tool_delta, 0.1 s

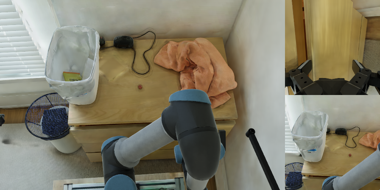R 281 1423 523, -2 82 57, 4 57 -82, 85. Camera 1357, 0 89 46, 100 0 0

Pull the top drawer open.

R501508499500500500499
